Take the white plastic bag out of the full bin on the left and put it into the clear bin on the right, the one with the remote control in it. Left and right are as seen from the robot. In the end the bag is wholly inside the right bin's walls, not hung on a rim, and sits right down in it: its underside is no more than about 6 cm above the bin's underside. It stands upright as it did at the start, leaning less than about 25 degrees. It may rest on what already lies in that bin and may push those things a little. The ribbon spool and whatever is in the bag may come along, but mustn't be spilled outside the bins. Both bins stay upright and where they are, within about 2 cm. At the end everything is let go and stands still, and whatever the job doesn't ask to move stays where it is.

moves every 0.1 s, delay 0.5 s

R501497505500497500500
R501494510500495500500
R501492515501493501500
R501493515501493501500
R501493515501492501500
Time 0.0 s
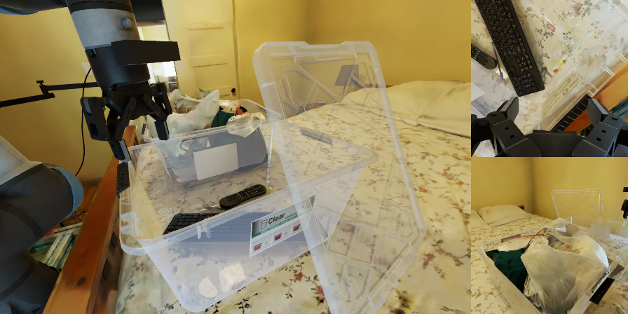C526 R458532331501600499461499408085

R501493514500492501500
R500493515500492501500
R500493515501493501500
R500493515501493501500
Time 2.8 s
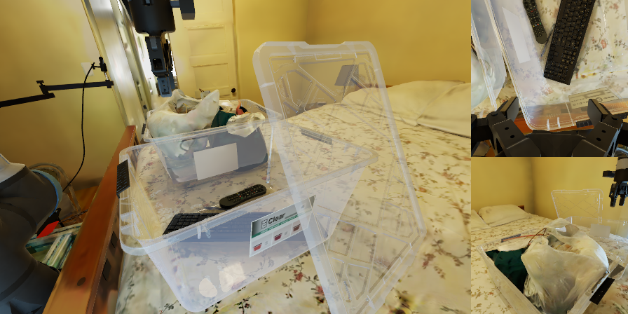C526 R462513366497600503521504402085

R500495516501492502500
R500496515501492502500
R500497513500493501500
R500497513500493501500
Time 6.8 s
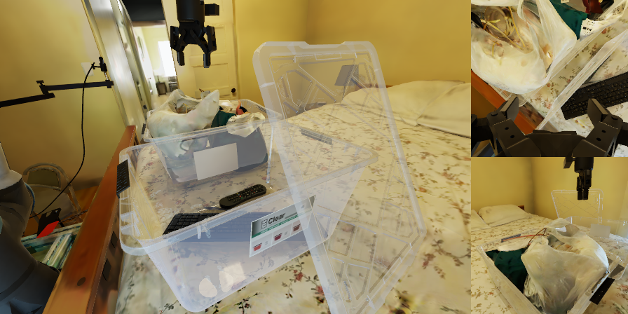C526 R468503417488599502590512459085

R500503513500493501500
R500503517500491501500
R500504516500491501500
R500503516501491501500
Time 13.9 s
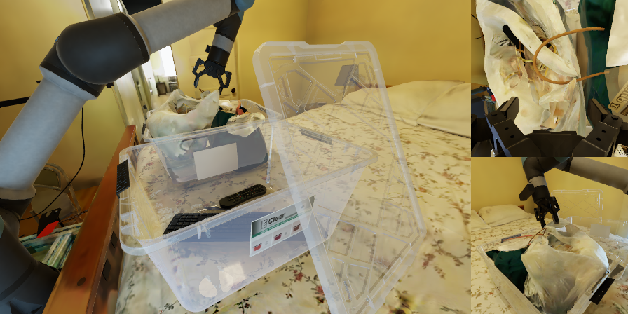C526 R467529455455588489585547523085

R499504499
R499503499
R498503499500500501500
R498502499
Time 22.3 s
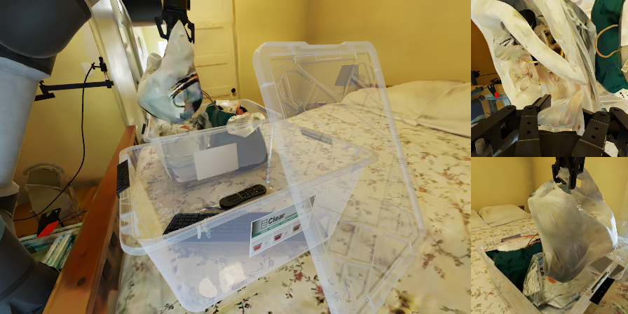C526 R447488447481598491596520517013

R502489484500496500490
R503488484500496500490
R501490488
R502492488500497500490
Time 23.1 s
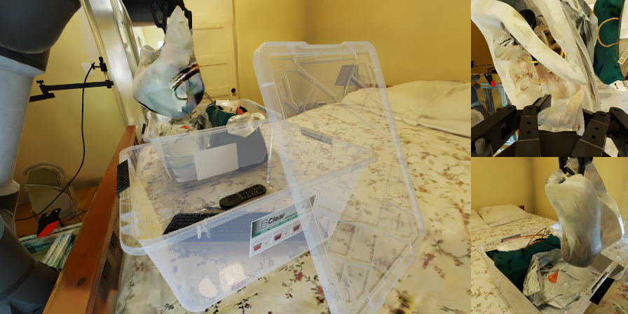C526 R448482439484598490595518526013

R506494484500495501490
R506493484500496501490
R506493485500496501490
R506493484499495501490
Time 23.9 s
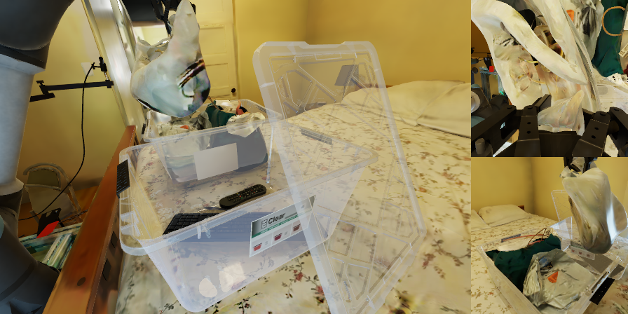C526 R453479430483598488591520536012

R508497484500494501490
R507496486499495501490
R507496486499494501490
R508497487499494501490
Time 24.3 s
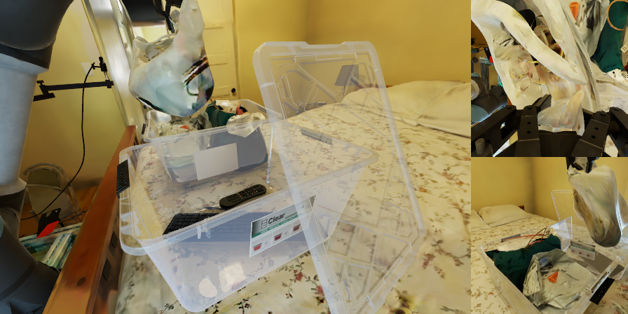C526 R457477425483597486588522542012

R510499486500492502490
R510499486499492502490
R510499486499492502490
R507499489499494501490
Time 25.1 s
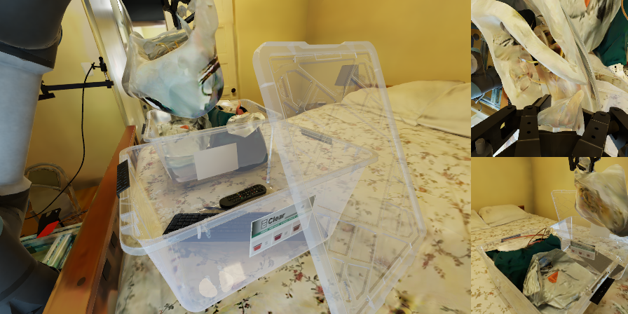C526 R464477416482597481579525556012

R510501487499491502490
R507500490499495501490
R507499491499494501490
R508499490500494501490
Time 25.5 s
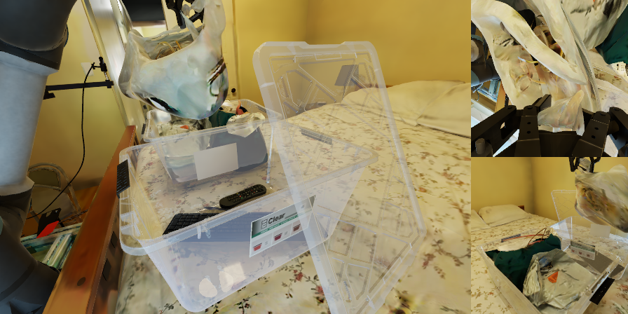C526 R467477412482596479573527562012

R510500487500491502490
R511500487499492502490
R510500487499491502490
R507499491499494501490
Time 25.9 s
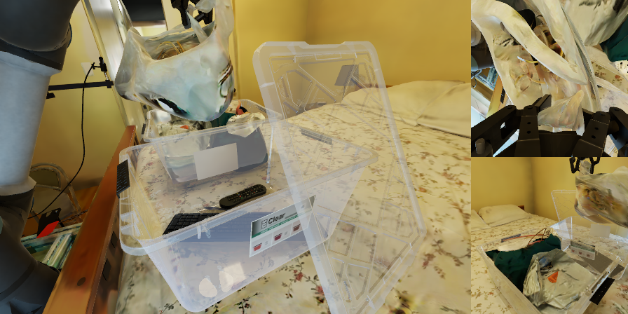C526 R471478408483596476566529569012

R506500490499494501490
R507499490499494501490
R509500488499492502490
R509499489500493502490
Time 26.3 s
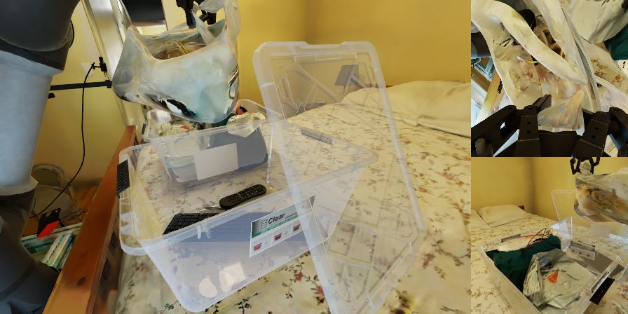C526 R475478404483595474559531575012

R508500490500494501490
R507500491500495501490
R504499493499495501490
R504498493499496501490
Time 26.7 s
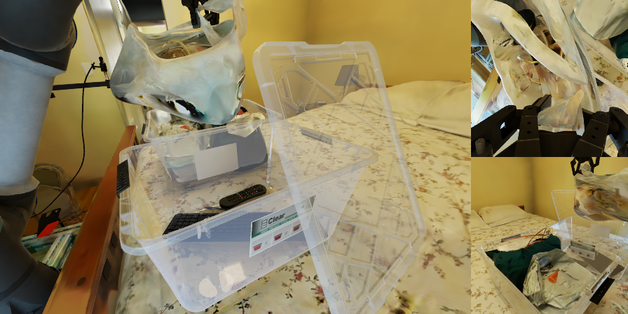C526 R478479401484594471551533579012

R504499493499496501490
R504499493500496501490
R504499494500496501490
R503499494500497500490
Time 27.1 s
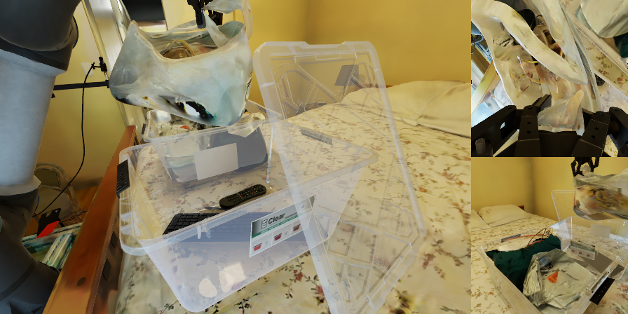C526 R481480399485594470545533583012

R503499494499497500490
R502499495
R502498495500498501490
R501498496500498501490
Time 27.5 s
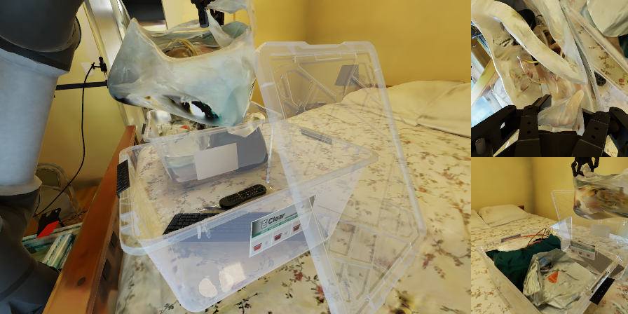C526 R483480396485594469540535585012

R501498496
R501499497499498500490
R501499497
R501499496500498500490
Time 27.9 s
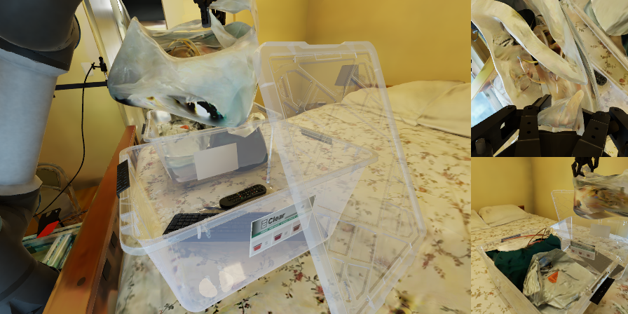C526 R485480395486594468537535586012

R500498497
R500499497500498501490
R500498497
R501498496
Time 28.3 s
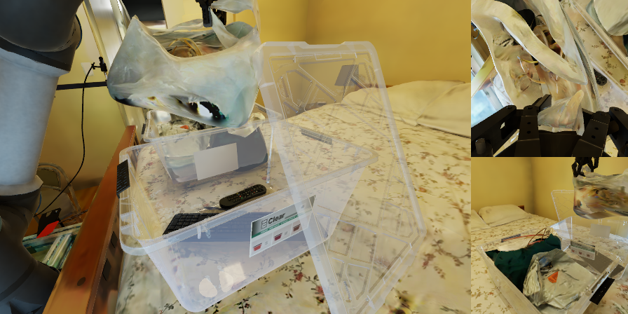C526 R486480394486593467535536587012

R501498496500499500490
R501499497
R501499497500498500490
R500498497
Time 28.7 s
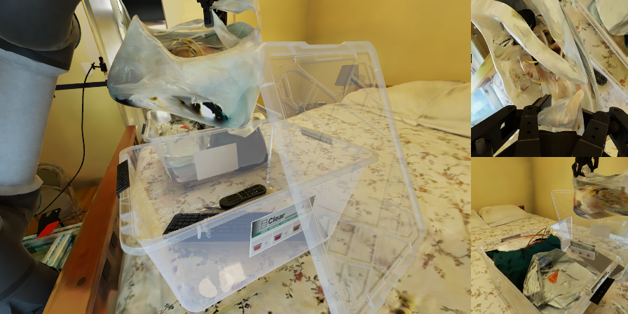C526 R486480393486593467533536587012

R499498497
R498497498
R499497498
R499497498
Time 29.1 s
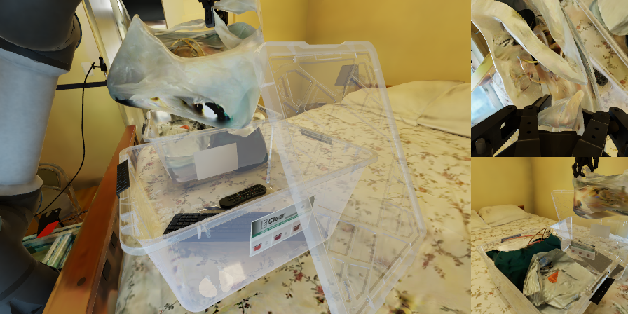C526 R487480393486593467531536588012

R499499498
hold
hold
hold
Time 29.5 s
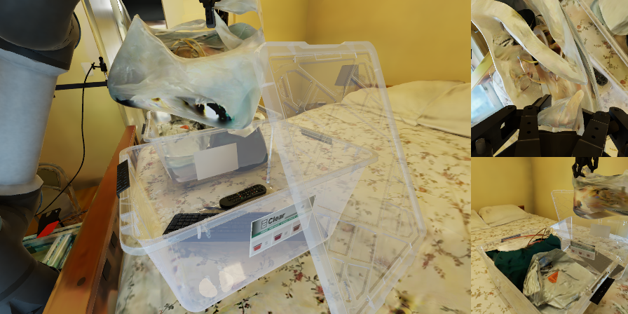C526 R487480392486593467531536588012

hold
hold
R502505499499499500490
R505510498498498501490
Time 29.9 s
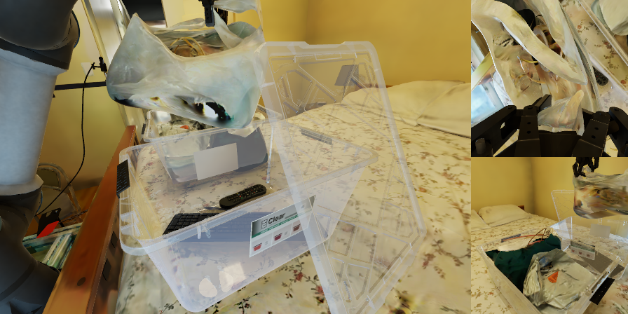C526 R487480392486593467531536588012

R507514497498497501490
R506514497
R506516496499498501490
R506515496499498501490
R506513497
R506513497498498500490
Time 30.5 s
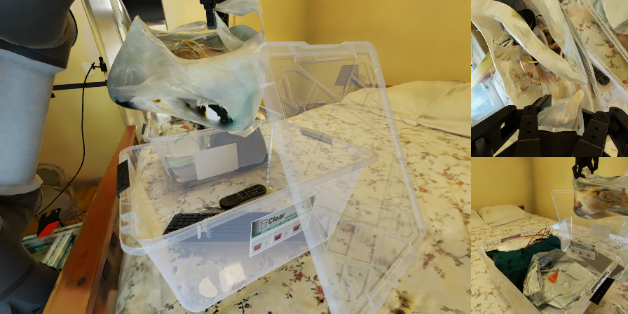C526 R488481391487593465530537588012

R506513497
R507515496498497500490
R506514497
R506514497498497501490
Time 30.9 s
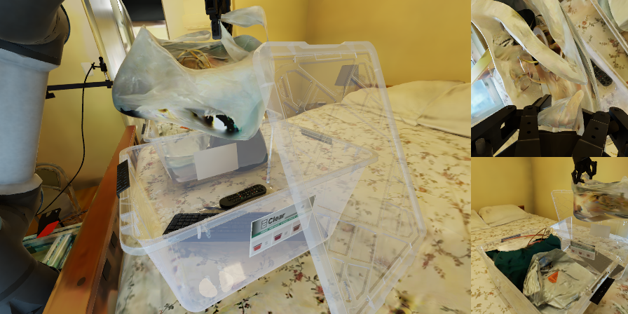C526 R491487390486592463526539588012

R506514497
R506513497498498501490
R506515497
R506514497499498501490
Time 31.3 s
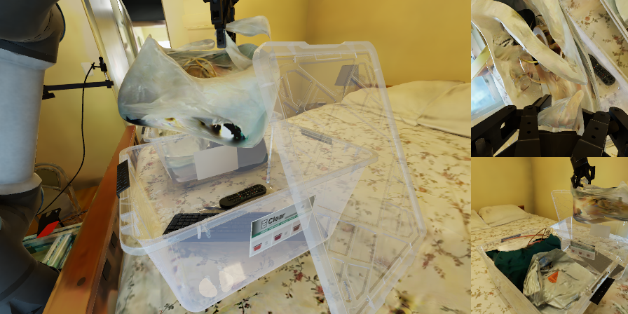C526 R493493389487591461524541588012

R506516497499498501490
R506515497498498501490
R506515496498498500490
R506515496
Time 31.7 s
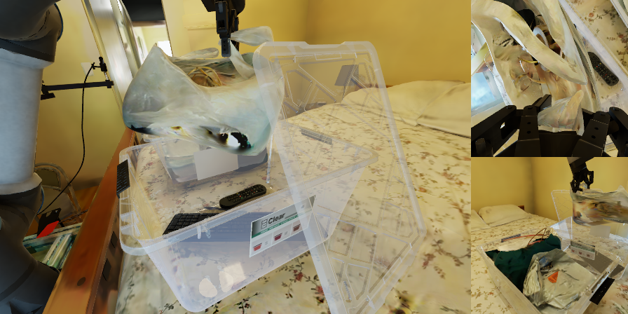C526 R495497388487590459521543588012

R505513497499498500490
R504512497
R504513497499498501490
R504515496
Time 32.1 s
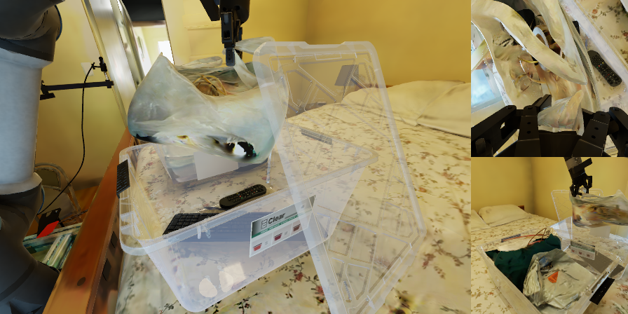C526 R497503387487589457519545588012

R505516496499498501490
R505516496
R505515496499499500490
R504515496
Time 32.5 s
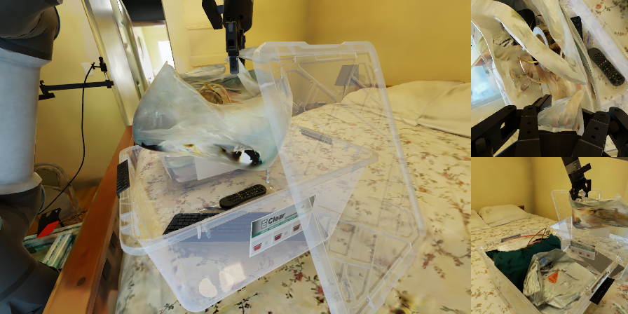C526 R499507385488589456517546587012

R504515496499499500490
R503515496
R503515496499499500490
R503515495
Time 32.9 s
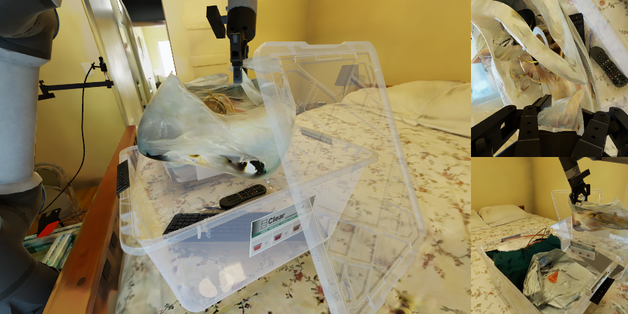C526 R501513384488588455515547587012

R503512496499499500490
R503512497
R502514498499499499490
R502517497
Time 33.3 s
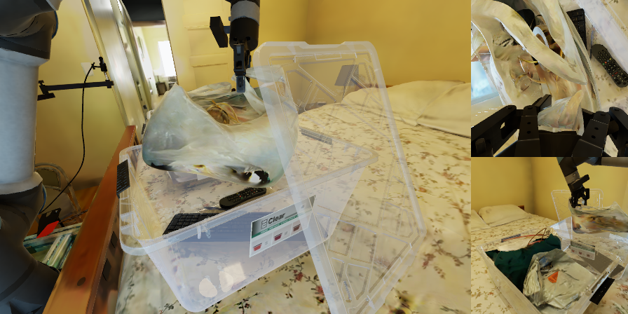C526 R502518383488588454514548587012

R502516497498499499490
R502513498
R501514499
R500516500
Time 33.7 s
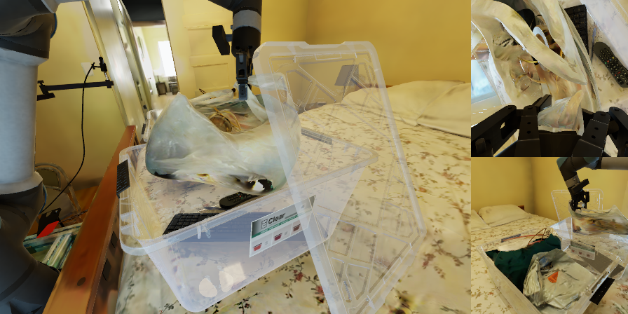C526 R504523381489587453513548587012

R500518500499499499490
R500515500
R500515501498499499490
R499515502498500499490
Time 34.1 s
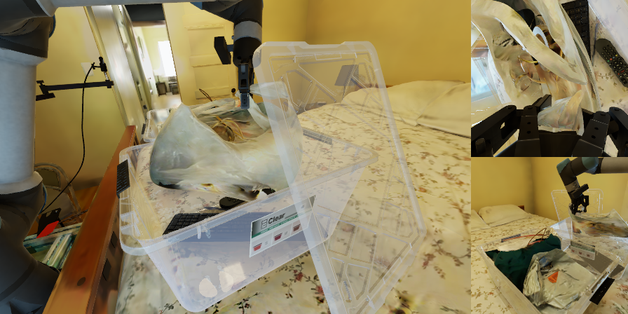C526 R504528380490587451513550586012

R498517502
R498514502499500499490
R498514502499500499490
R498515502498500498490
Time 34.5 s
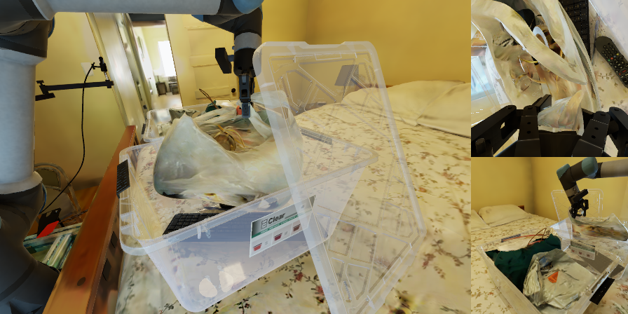C526 R505534380491586450513550585012

R498516502
R498514503
R499513503499499499490
R498513503
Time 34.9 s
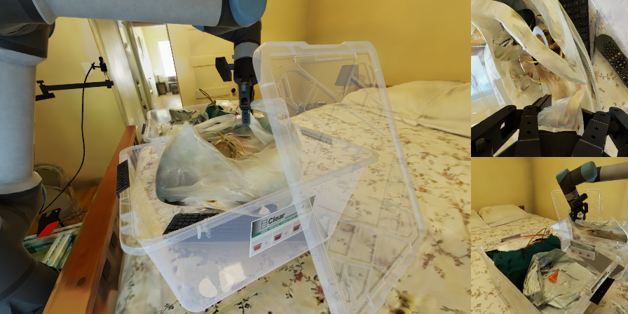C526 R504539380492586449514552585012

R498513502
R498511502499500499490
R499511502
R499510503
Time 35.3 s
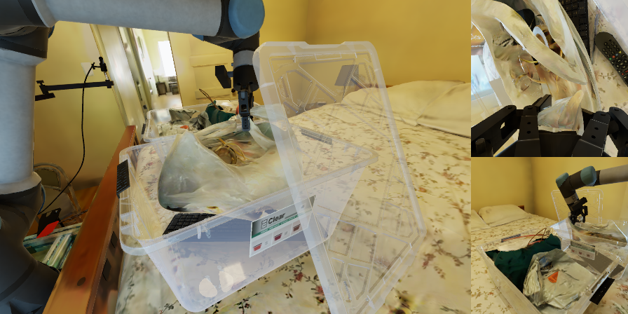C526 R504543380494585448515553584012

R499509502
R498508502499500500490
R498508502
R499508502
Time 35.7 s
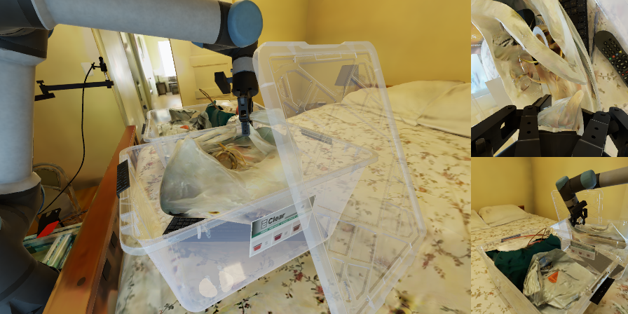C526 R504547380495585447515553583012

R499508502
R499507502499500500490
R499507502
R499506502
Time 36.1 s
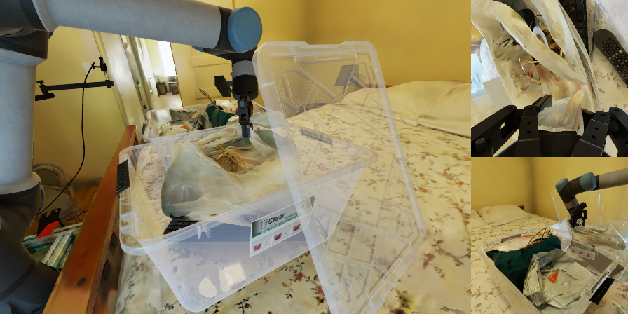C526 R504549381496584446515554583012

R499506502
R498506502499499499490
R498506502
R498506502
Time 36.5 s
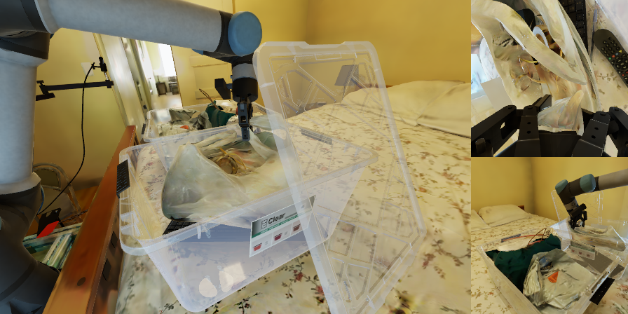C526 R504551381496584446516554583012

R499504502
R499505501
R499505501
R499506502
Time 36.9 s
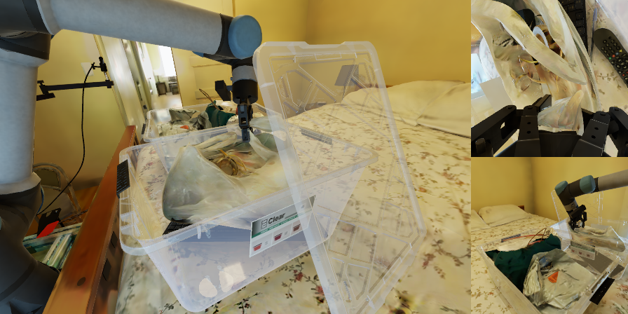C526 R504552381497584445516554582012

R499505502
R499505502
R499504501
R499504501
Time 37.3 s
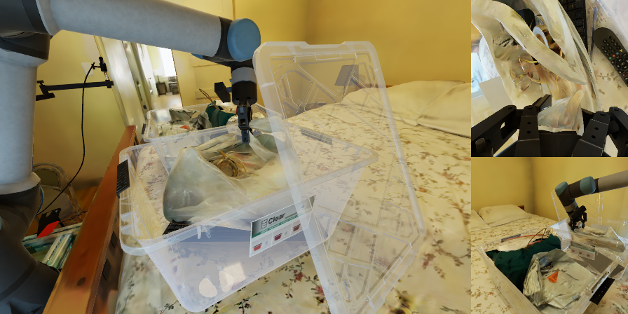C526 R504552381497584445516554582012

R499503501
R499502501
hold
hold
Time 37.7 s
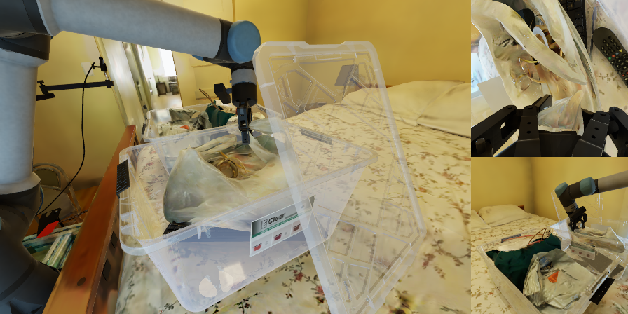C526 R504553381497584445516554582012

hold
hold
R500500500499500500540
R500500500499500500540
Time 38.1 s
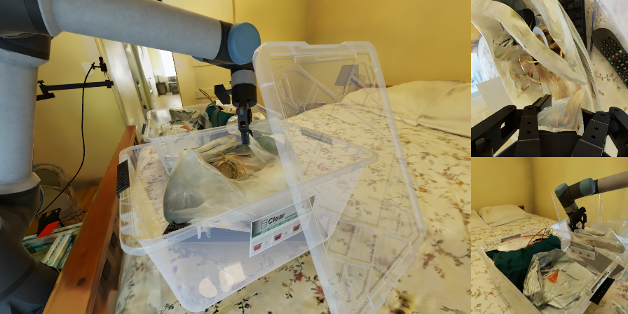C526 R503554381497584445516555582012

R500500500500500500540
R500500500500500500540
R500500500500500500540
R500500499500501500539
R500500500500501500527
R500500500500500500516
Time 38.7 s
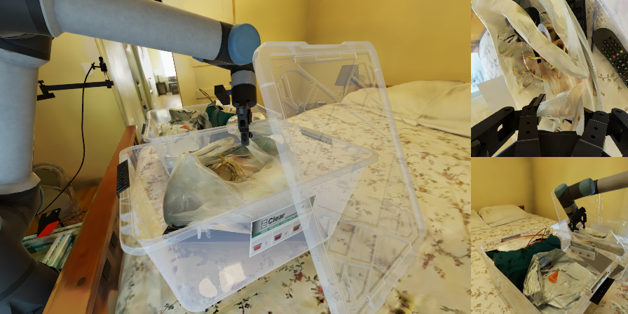C526 R503554381497583444516555582023

hold
hold
hold
hold
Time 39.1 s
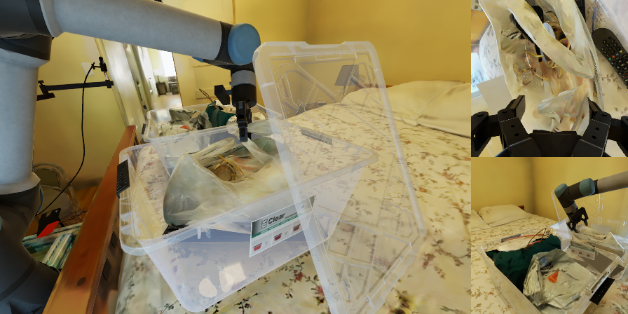C526 R503554381497583445516555582075

hold
hold
hold
hold
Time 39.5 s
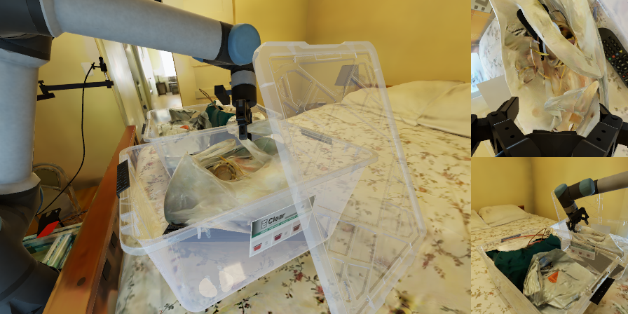C526 R503554381497583444516555582085

R500495504504500499500
R500490507508500499500
R501486509510500498500
R501486508510499499500
R501491505506499499500
R500490503505499499500
R500488503504500499500
R500484504506500499500
R501484504506500499500
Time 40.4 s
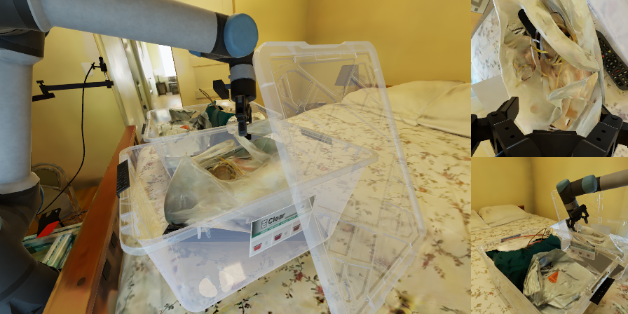C526 R503552384498587451516549586085

R501483503506500499500
R501485502505500499500
R501485501504500499500
R501484501504500499500
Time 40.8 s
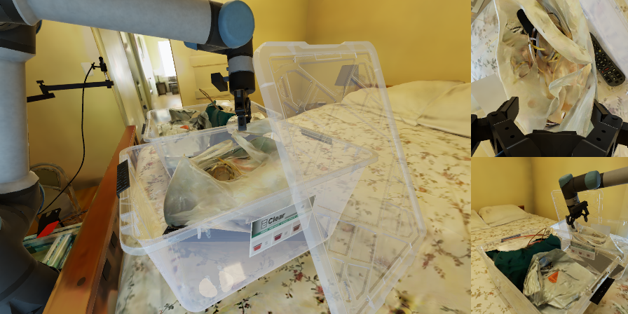C526 R503547386500591458516541590085

R501482501504500499500
R501482501504500499500
R501482500503499499500
R501481500503499499500
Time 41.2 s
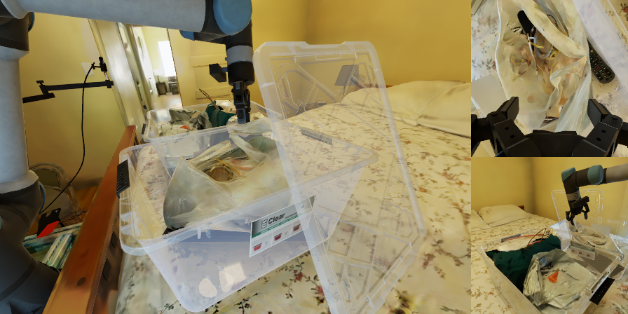C526 R503542387500593464516535592085

R500481500503500499500
R500487500
R500487500503500499500
R501486500503500499500
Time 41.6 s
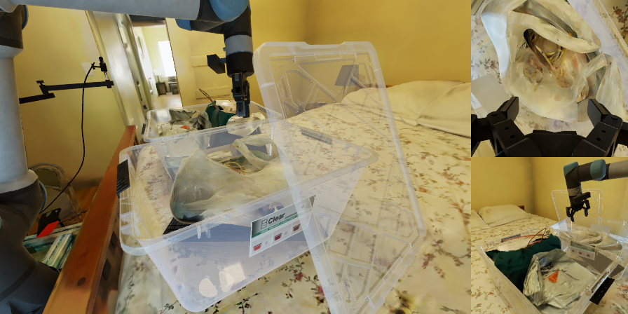C526 R503537388501595469516531594085

R501481501504500499500
R501482501503500500500
R500482501504499500500
R500482500504500499500
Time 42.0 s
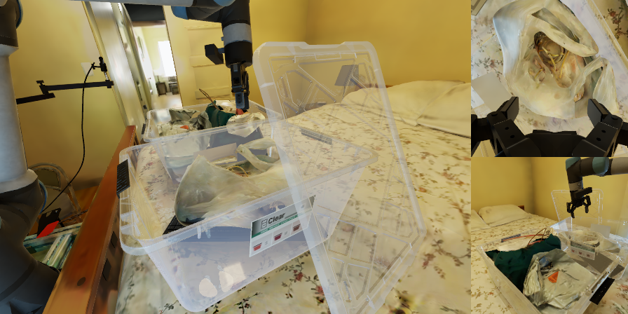C526 R503531388502596472516528595085

R500482500504500499500
R501486500
R501492500
R501497500
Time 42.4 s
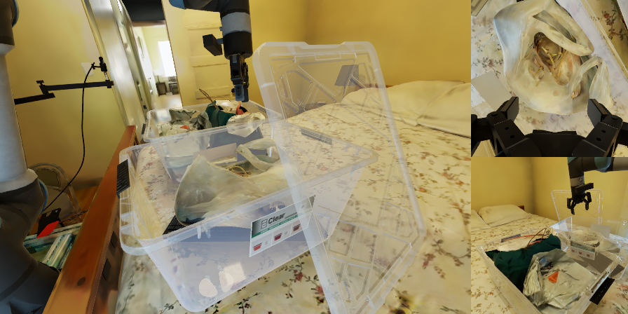C526 R503526388502597475516524596085

hold
hold
hold
hold
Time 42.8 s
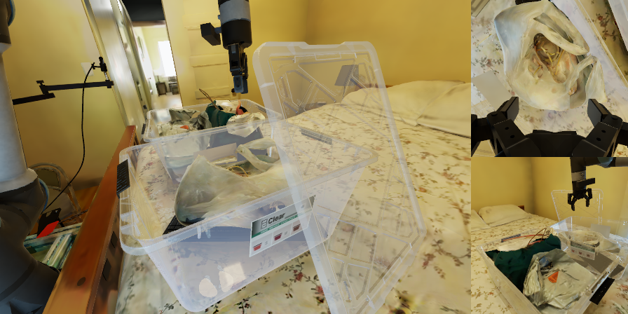C526 R503521389503598479516520597085

hold
hold
hold
hold
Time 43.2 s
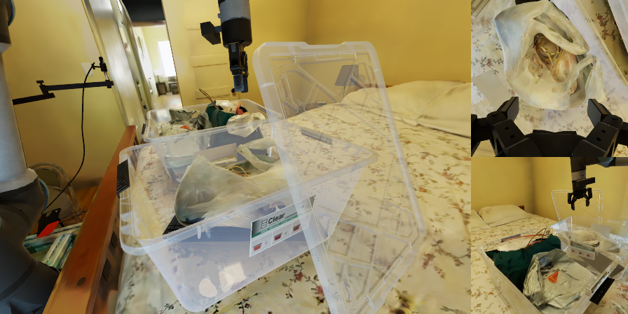C526 R503520389503598479516520597085

hold
hold
hold
hold
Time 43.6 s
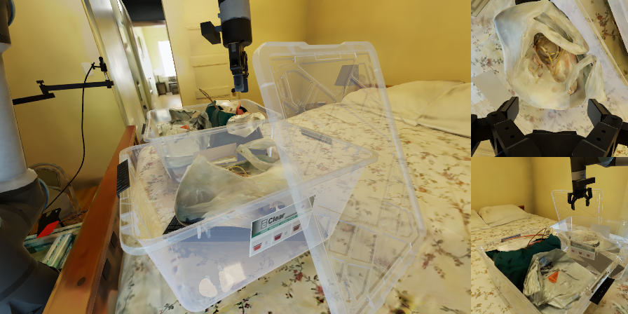C526 R503520389503598479516520597085

hold
hold
hold
hold
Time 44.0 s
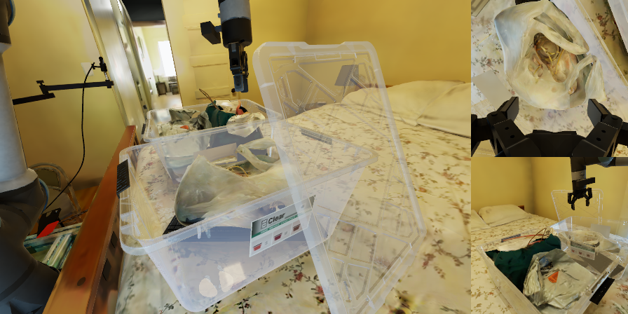C526 R503520389503598479516520597085

done
